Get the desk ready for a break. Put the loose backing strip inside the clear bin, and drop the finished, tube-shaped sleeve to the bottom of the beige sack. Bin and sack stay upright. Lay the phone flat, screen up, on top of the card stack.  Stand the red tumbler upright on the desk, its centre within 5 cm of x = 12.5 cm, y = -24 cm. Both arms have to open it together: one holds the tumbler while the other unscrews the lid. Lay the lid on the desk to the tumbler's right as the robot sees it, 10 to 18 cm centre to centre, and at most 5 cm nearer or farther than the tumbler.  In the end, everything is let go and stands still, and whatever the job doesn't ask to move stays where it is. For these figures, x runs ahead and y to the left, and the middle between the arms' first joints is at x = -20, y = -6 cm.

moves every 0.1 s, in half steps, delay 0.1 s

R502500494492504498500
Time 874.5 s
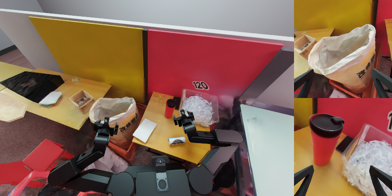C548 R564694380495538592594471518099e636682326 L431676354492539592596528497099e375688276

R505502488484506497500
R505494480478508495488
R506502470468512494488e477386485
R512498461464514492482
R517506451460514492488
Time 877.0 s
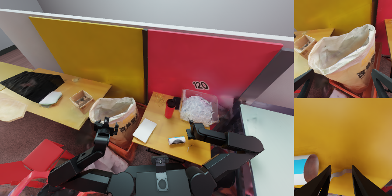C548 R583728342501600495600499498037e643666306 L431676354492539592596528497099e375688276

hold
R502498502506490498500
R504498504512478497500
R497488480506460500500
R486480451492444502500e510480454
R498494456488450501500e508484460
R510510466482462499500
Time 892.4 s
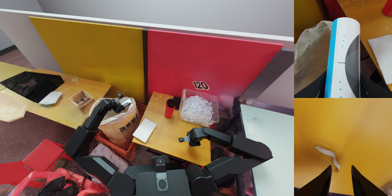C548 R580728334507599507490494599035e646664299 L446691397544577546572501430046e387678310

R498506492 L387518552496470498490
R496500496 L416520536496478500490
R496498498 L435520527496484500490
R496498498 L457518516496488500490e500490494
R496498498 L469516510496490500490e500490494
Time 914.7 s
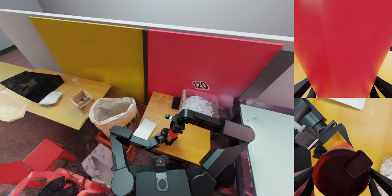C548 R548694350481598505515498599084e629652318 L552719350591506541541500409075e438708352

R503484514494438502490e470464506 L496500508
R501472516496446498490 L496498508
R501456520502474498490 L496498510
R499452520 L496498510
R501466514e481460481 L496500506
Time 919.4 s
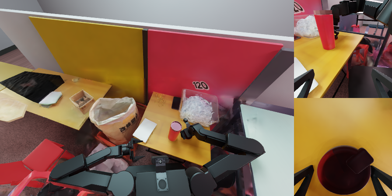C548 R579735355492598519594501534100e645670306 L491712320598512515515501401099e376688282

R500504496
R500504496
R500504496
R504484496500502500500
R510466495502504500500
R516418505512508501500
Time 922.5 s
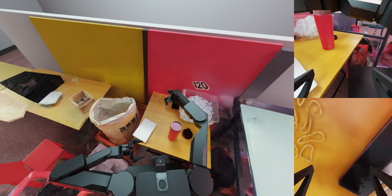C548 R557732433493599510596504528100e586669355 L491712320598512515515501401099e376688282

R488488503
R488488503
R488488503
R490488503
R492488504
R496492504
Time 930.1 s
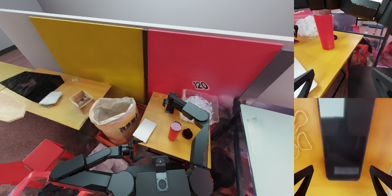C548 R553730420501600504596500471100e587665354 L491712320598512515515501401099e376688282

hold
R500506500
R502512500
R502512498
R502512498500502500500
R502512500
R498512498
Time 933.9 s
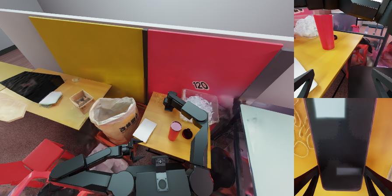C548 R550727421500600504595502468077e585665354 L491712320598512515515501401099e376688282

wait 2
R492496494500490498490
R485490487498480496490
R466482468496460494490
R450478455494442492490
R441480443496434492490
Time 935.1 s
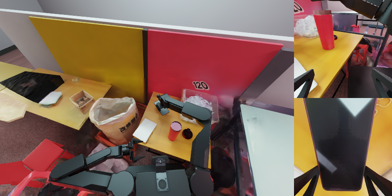C548 R533720406506599509588490547077e584653349 L491712320598512515515501401099e376688282

R445502437504430498490e503478486
R445500439508432500490e501476486
R453502440508434498490
R451514437504432498490
R449518439502432500490
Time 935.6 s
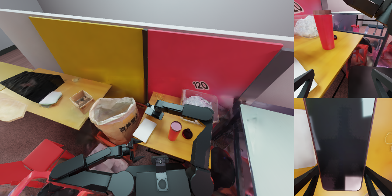C548 R518721393500598520537482591077e584650347 L491712320598512515515501401099e376688282

R445518441502432502490
R445522441500432502490
R445526439496430500490
R449526445494432500490
R450524451492434502490
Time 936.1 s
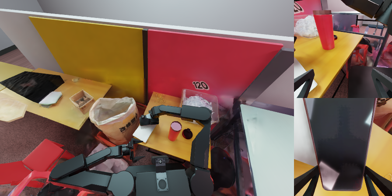C548 R506725380488598517474480594077e580652349 L491712320598512515515501401099e376688282

R458520466486438499490
R461518476484442497490
R466514492486456495490
R474512497482468495490
R484506503484478495490
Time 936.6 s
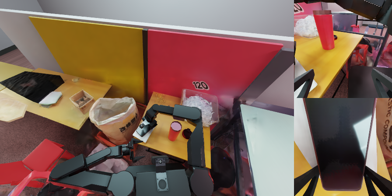C548 R499729372491600498429495570077e570657353 L491712320598512515515501401099e376688282

R490506509488488497490
R494504506492494500490
R494506502492496500490
R494504498494498500490
R492506498
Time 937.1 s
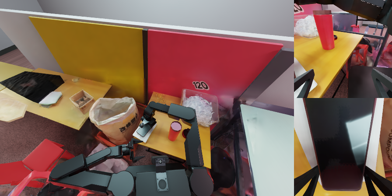C548 R498729374495600493423500564077e564659354 L491712320598512515515501401099e376688282

R498506494496500502525
R500506494494500502525
R500506494494500502522
R498506496496502502505
R500506498
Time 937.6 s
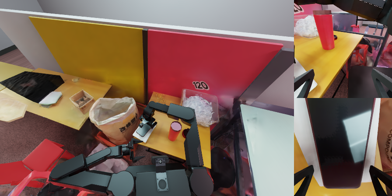C548 R498730374494599492423501564099e563659354 L491712320598512515515501401099e376688282

hold
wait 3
R500476498
R502452500
R507424514
R503406518506502500500
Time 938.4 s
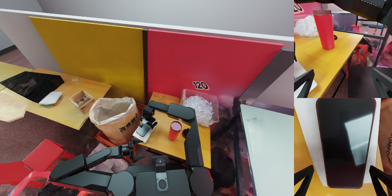C548 R499723372493599487423503564099e562656353 L491712320598512515515501401099e376688282

R499424518508502498500
R497448514506502498500
R498476506
R500490506
R500496504
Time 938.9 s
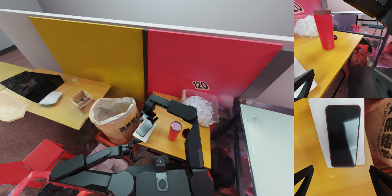C548 R499712374493599489423502564099e560647348 L491712320598512515515501401099e376688282

R498496502
R498494502
R498496502
R498494502
R498496502
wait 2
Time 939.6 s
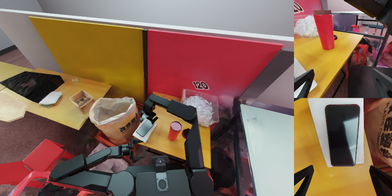C548 R499712375494599490424501564099e559647348 L491712320598512515515501401099e376688282

hold
hold
hold
hold
hold
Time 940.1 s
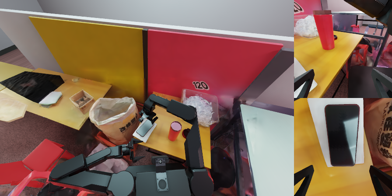C548 R499712375494599490423501564099e559647348 L491712320598512515515501401099e376688282

hold
hold
hold
hold
hold
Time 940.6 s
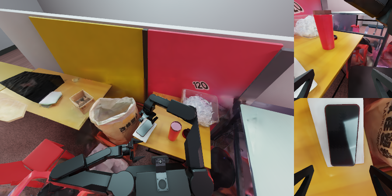C548 R499712375494599490423501564099e559647347 L491712320598512515515501401099e376688282

hold
hold
hold
hold
hold
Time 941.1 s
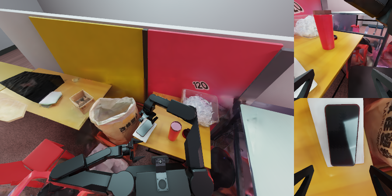C548 R499712375494599490423501564099e559647347 L491712320598512515515501401099e376688282

done
